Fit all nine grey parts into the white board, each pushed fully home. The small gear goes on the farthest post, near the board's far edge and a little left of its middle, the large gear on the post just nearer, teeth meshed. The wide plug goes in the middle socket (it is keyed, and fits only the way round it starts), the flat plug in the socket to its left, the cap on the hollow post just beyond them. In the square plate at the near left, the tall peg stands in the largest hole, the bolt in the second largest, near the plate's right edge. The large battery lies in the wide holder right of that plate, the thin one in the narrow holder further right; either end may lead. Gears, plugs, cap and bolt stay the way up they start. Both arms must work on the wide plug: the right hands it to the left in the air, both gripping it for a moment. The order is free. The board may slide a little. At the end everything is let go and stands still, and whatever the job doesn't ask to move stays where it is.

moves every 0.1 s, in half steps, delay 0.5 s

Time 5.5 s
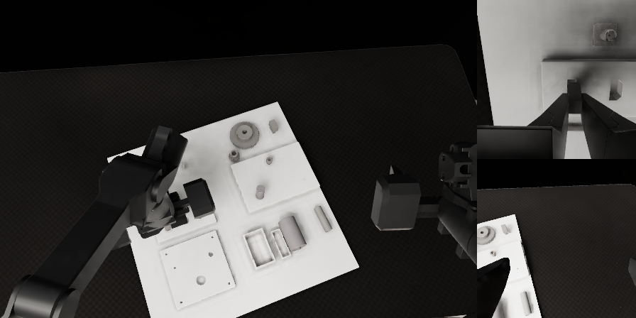C565 R559622301497563578600501503087 L464684300498600507593499536007

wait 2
L500504500
L499506502
hold
L500502500
L499502497
hold
L501502498
L502502501
L504502501
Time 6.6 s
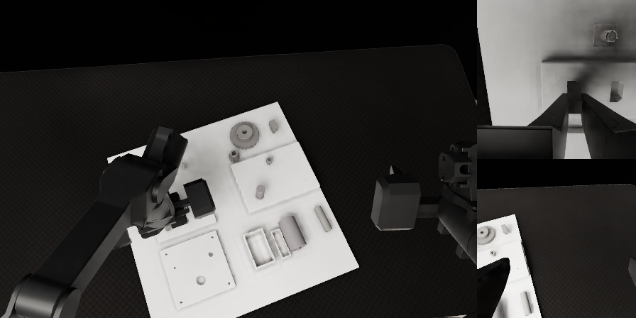C565 R559622301497563578600501503087 L464685300498600507593499536007

L503502505
L499502504
hold
L498502499
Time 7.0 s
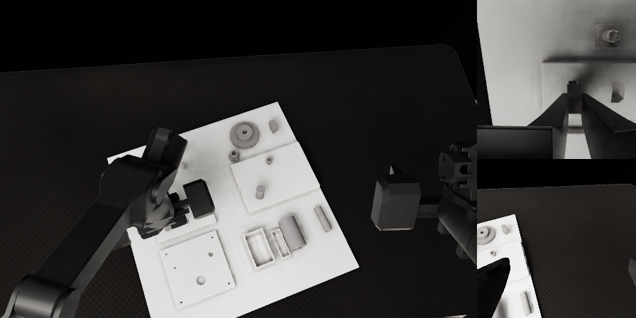C565 R559622301497563578600501503087 L464685300498600507593499536007

L497502497
L499502497
L501502498
L502504501
L501508503
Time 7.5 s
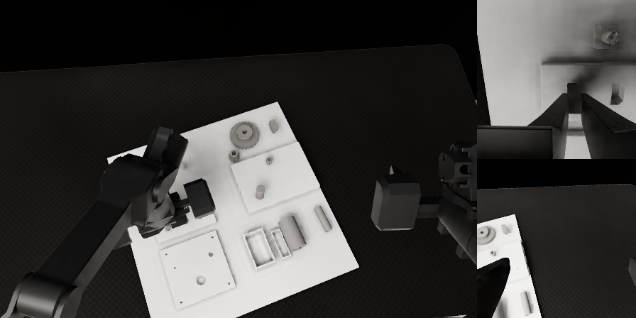C565 R559622301497563578600501503087 L464686300498600507593499536007

L499508502
L499510502
L500506500
L501504498
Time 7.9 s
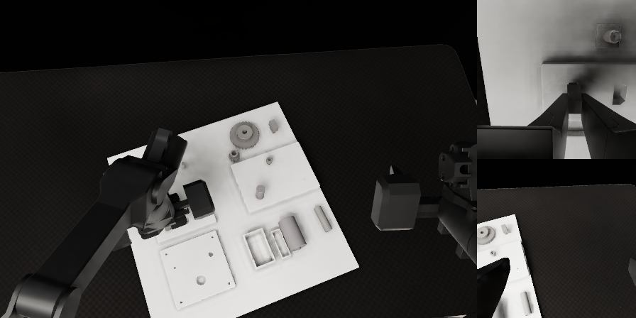C565 R559622301497563578600501503087 L464686300498600507593499536006

hold
hold
L500504500
L500504500
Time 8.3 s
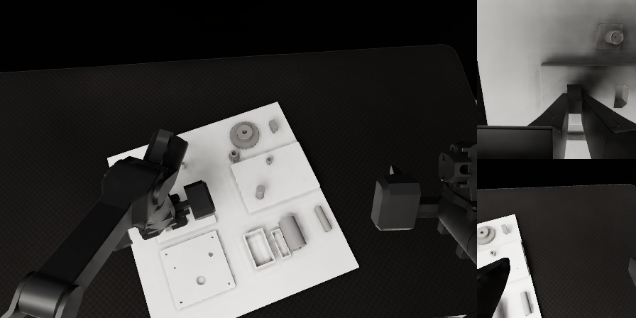C565 R559622301497563578600501503087 L464687300498600507593499536006

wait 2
L500500500500500500514
L498498499500498500513
L500490500500500500512
L500480500
L499466502
L500458500
L503470505502504501500
L506484508500508500500
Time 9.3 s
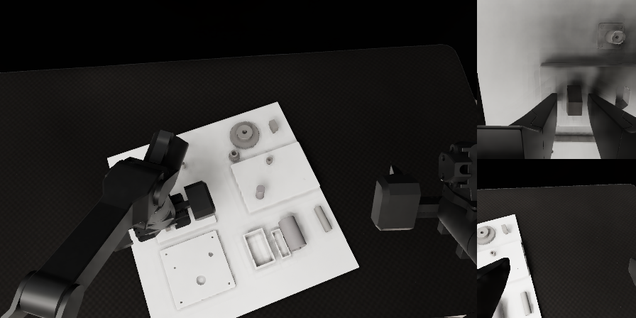C565 R559622301497563578600501503087 L464688300498600507593499536021

L519492525500526500500
L530494537500540500500
L539496550502554501506
L543494557502560501506
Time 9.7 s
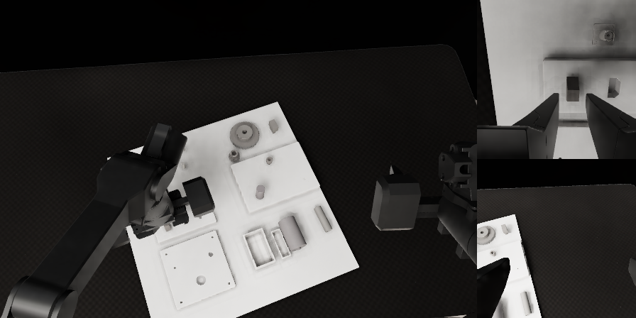C565 R559622301497563578600501503087 L464682300498600507593499536019

L545494558502562501506
L543492555502560501500
L531500541502544501500
L521502527502530501500
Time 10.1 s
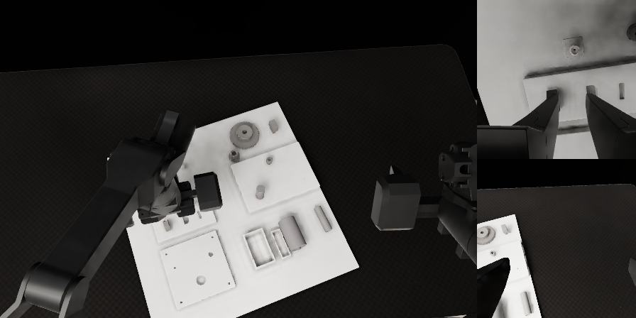C565 R559622301497563578600501503087 L468681305500600507599499516021

L510508514500512500500
L505508506
L502504501
hold
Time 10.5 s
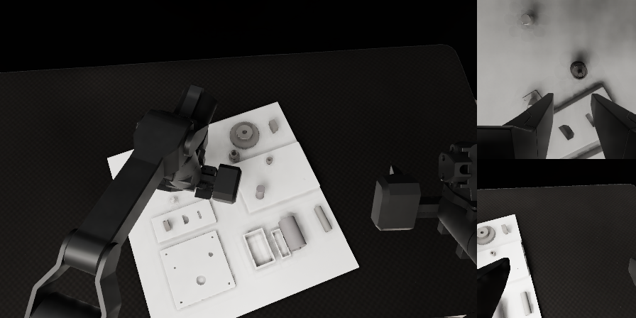C565 R559622301497563578600501503087 L477681316503600507597499475027

hold
hold
hold
hold
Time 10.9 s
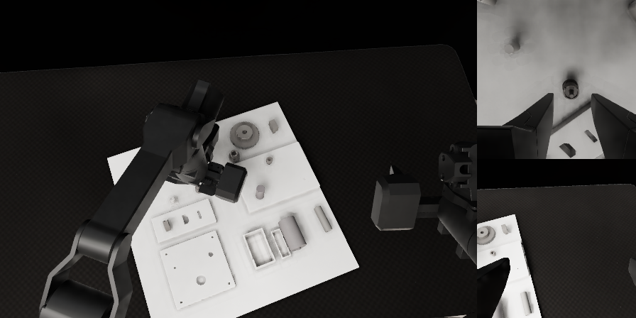C565 R559622301497563578600501503087 L478683318503600507594499467027

L499502502
L499506502
L498516499
L500526500
L500526500
L500522500
L501512498
L500504500
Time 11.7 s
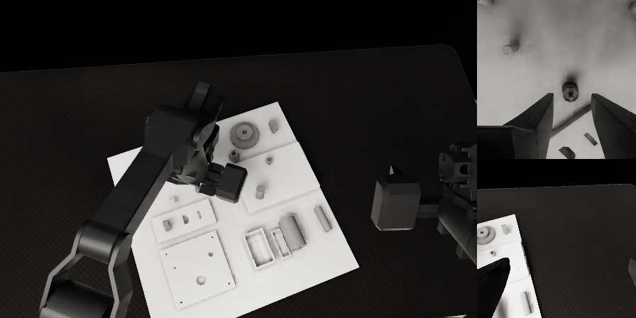C565 R559622301497563578600501503087 L479684319503600507594499467027

L501502498
hold
L498502499500502500479
L498502499500502500479
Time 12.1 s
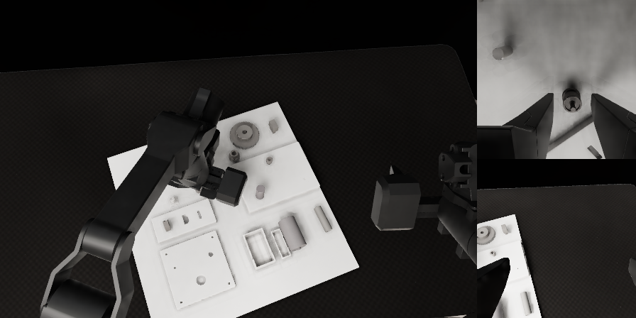C565 R559622301497563578600501503087 L479688319504600507594499467027

L500502500500500500492
hold
hold
hold
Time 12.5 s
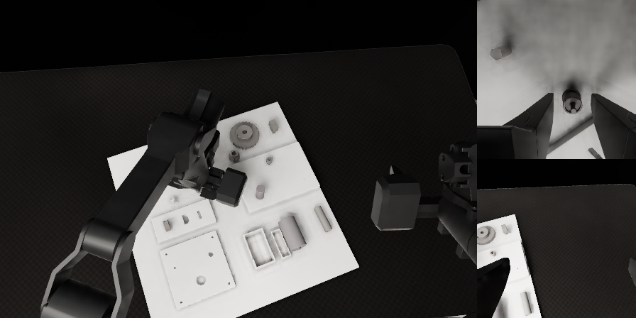C565 R559622301497563578600501503087 L478689318503600507594499467021

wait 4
L500496500
L500492500
L480478490500496500500
L460466479500492500500
L438468470500488500500
L429476465500486500500
L455494477500490500500
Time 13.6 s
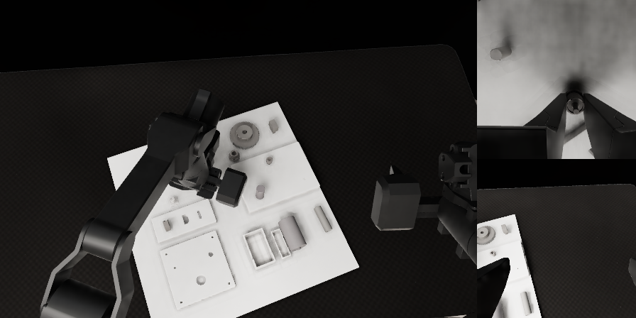C565 R559622301497563578600501503087 L478689319504600507594499466010

L483508493
L502512501
L500508500
hold
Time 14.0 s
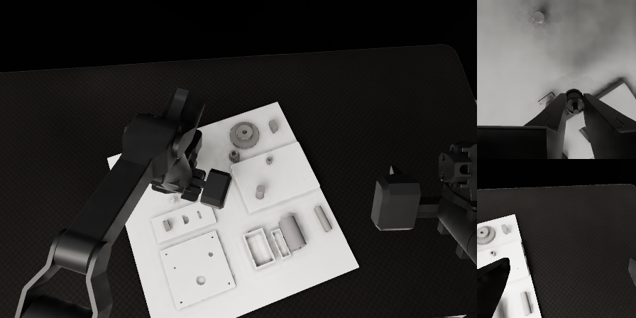C565 R559622301497563578600501503087 L470683314503600507596499472010

hold
hold
hold
hold
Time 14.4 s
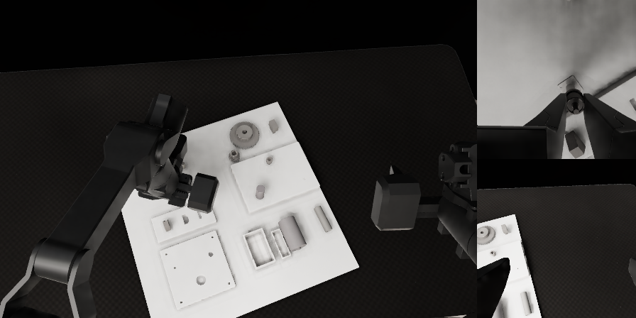C565 R559622301497563578600501503087 L466683313503600508597499475010

hold
L500502500
L500506500
L498508499
L500506500
L500508500502502501500
L499508502
L498508499
L498506499
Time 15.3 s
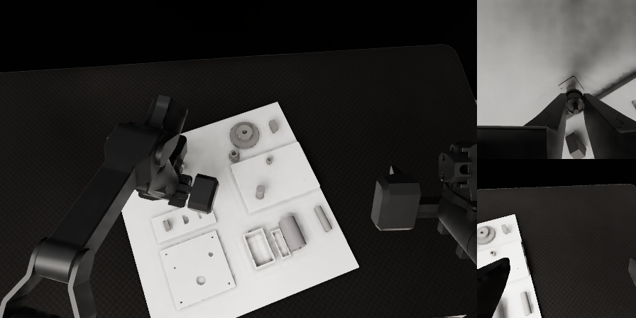C565 R559622301497563578600501503087 L466684312503600508597499475010

L500508500
L500506500
hold
hold
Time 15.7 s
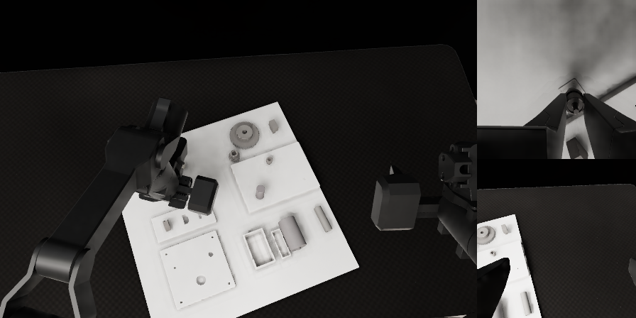C565 R559622301497563578600501503087 L466686313503600508597499475010

hold
hold
hold
hold
